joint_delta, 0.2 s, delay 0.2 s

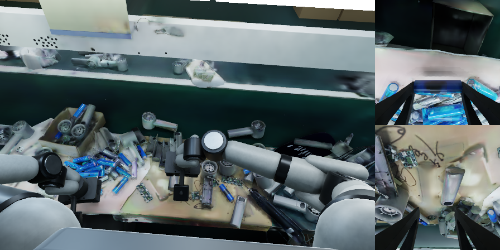R joints -44 29 -67 -108 -62 -23 -77, 394 42 81, 25 3 -97, -5 100 1, 49. L joints -69 70 -103 -98 -67 -22 -22, 297 333 34, 17 3 -99, -18 98 0, 63. Camera -24 10 758, 68 3 -73, 8 -100 3

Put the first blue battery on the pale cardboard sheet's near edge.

R512461489523484524485501 L514491500505496521499460
